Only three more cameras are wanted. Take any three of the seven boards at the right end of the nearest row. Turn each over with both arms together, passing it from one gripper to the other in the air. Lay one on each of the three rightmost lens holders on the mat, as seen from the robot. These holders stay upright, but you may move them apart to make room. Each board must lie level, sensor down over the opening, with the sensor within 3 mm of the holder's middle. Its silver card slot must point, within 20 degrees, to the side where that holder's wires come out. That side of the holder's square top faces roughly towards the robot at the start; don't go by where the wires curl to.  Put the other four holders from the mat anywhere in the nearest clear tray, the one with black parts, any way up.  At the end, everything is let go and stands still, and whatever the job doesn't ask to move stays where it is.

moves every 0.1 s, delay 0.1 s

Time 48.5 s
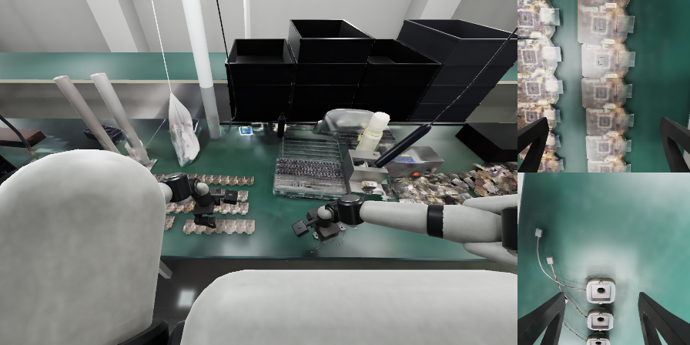C547 R553669332500600501465499594056e601564280 L461655343521598500498500400089e418564270

R501512499499499501485
R495504498499499502485
R496498501500500501485
R497498502500500501485
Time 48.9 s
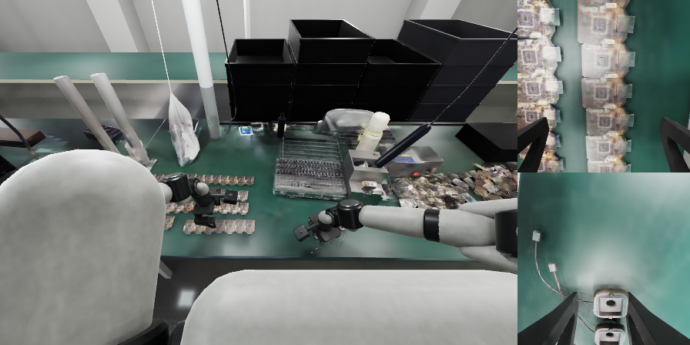C547 R554673331500600500465500594034e601566280 L461655343521598500498500400089e418564270

R497498501500500501485
R497498501500500501485
R498487507501500500486
R499476513502501500492
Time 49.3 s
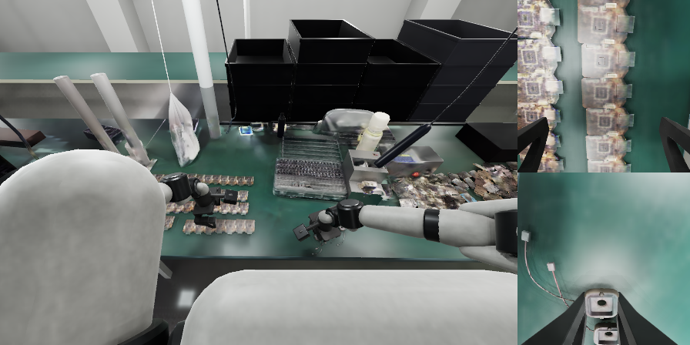C547 R554673331500600500465500594022e601566280 L461655343521598500498500400089e418564270

R505466529504503500492
R513463541505506499492
R514471542506506499490
R511481537505505499490
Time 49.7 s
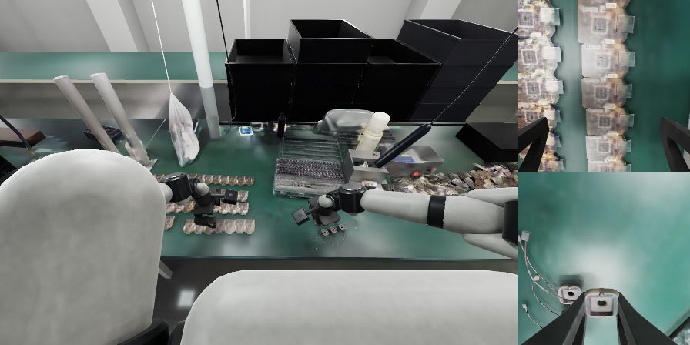C547 R553661343499600507468493594022e601562282 L461655343521598500498500400089e418564270

R509488531504504499490
R505492532505504500490
R504494536506504500490
R505496537506504500490
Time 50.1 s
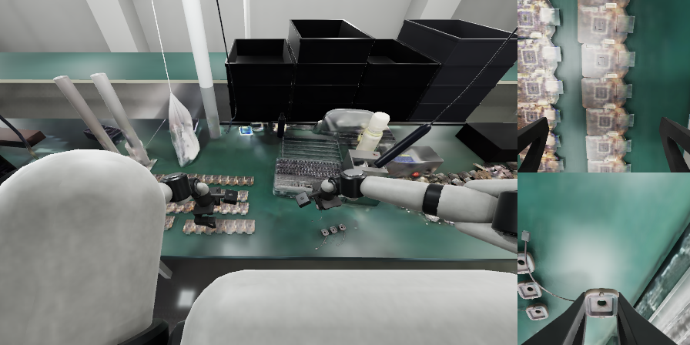C547 R557657356500599514475487596022e599562285 L461655343521598500498500400089e418564270

R504498536506504500490
R503498536506504500490
R502500532505503500490
R500500520503501500490
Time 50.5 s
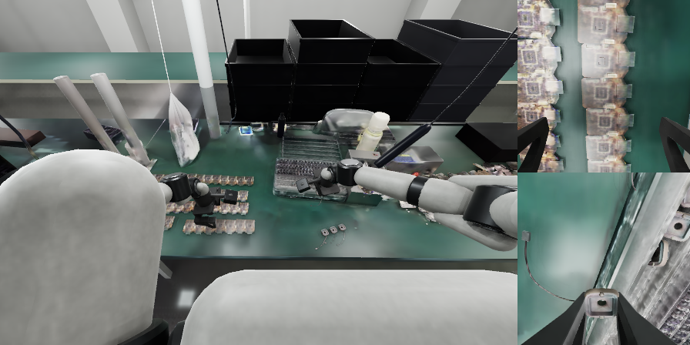C547 R560656372502597522481479596022e594564289 L461655343521598500498500400089e418564270

R500503515502501500490
R501505515
R502505515502501500490
R500504511
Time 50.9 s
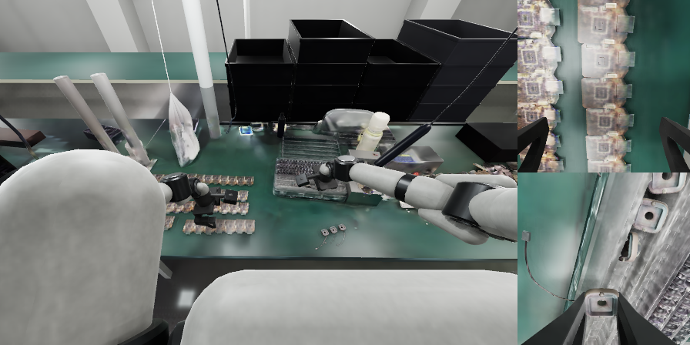C547 R561657379503597525483476595022e589567292 L461655343521598500498500400089e418564270

R499504508
R501503508501501500490
R500502508
R500502507
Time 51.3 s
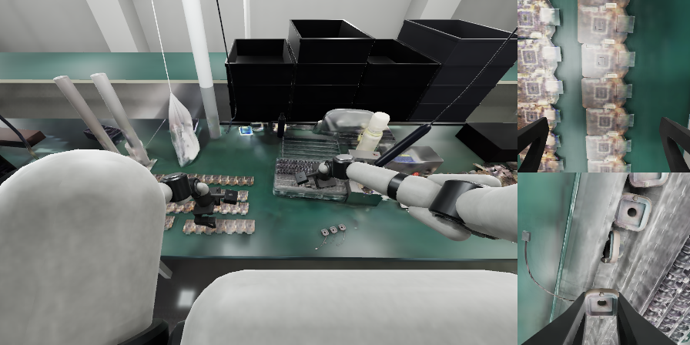C547 R562658382503596527484474595022e585568294 L461655343521598500498500400089e418564270

R500502506
R500502505
R500500503
hold
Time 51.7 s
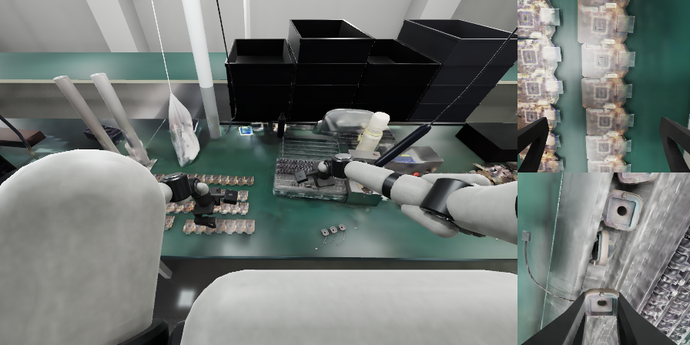C547 R562659385503596527484474595022e583569295 L461655343521598500498500400089e418564270

hold
hold
R501498501501500500537 L506501500500501502492
R501498501501500500537 L512502499500501503492
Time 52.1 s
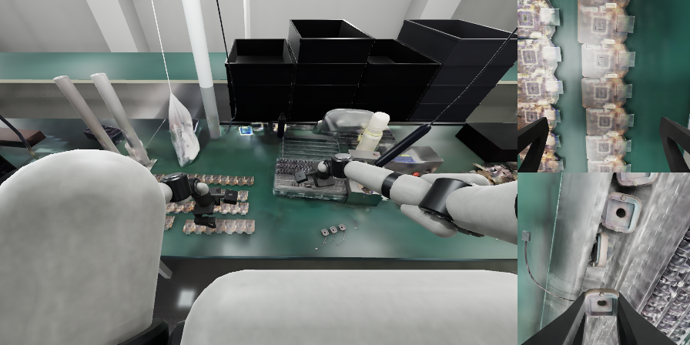C547 R561659385503596527484474595026e583568295 L461655343520598500498500400087e419564271

R503491489499499500527 L521504499500501503490
R505484478497498500507 L527502501501501504495
R510489467493497499500 L527502501501501504500
R516495464491497499500 L528501500500502503500
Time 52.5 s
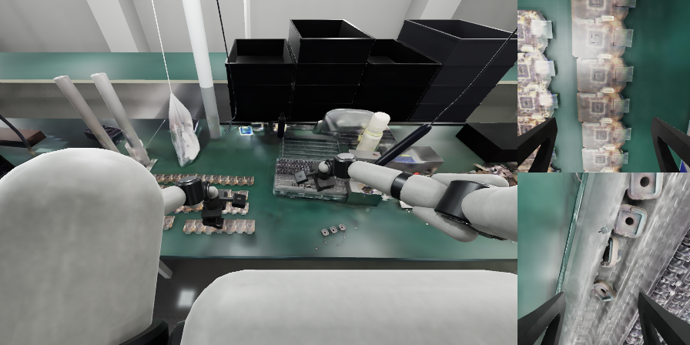C547 R560656380500597525481475595056e588567292 L467658342514599500498500400076e422567273

R515499461491496499500 L525502501500502504500
R509499476494498499500 L515500502
R508499476494497499500 L515500502501501502500
R506499468493496500500 L515502502501500504500
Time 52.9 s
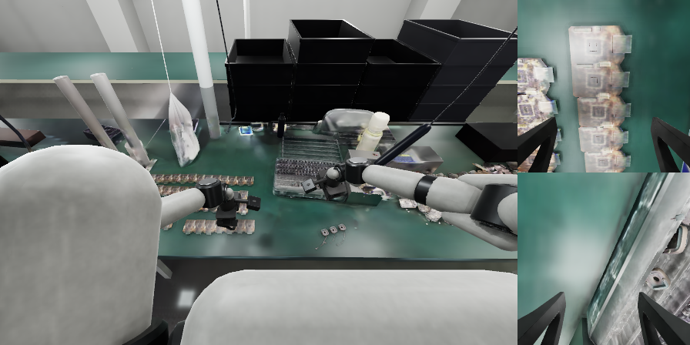C547 R565656368501599516476484596056e597562287 L477659342511599500496500400076e426571276

R509500460491495500500 L523504500500501505500
R509501474494497500500 L518501500
R508505476495498500500 L515500502500500502500
R505510470495497500500 L515502503500500504500
